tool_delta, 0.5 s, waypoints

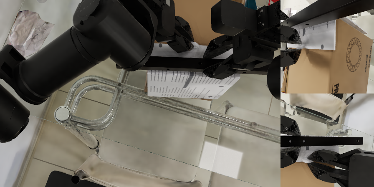R 148 708 250, -44 90 2, 4 0 100, 25. L 115 725 307, 59 81 -6, 4 5 100, 9. Camera 1010, 0 97 25, 100 0 0

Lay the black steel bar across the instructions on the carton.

R496512509500500500475 L502501500500500500491
